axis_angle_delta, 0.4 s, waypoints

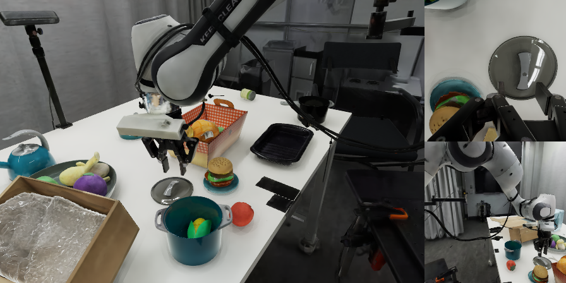R 654 -145 72, -4 -4 -100, 99 -16 -3, 43. Camera 482 397 459, 12 -87 -48, -99 -13 -2

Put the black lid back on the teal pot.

position: 1.0 0.1 0.5; rotation: 0.76 -0.58 0.31 2.3; gripper: 4.2
